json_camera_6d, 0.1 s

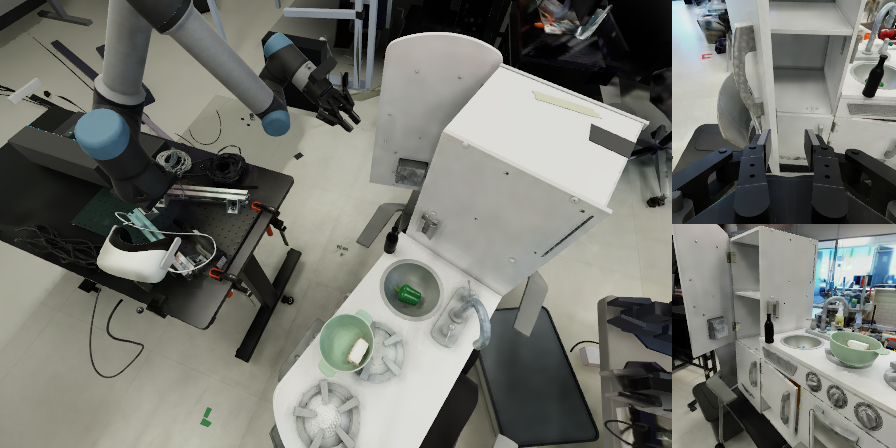R 43 -292 938, 72 67 16, -57 71 -42, 31. Camera 802, 0 -52 -86
{"arm": {"position": [0.043, -0.292, 0.938], "rotation": [0.394, -0.215, -0.894, -0.569, 0.706, -0.421], "gripper": 0.031}}

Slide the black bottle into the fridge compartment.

{"arm": {"position": [0.046, -0.197, 0.901], "rotation": [0.423, -0.279, -0.862, -0.432, 0.775, -0.462], "gripper": 0.040}}
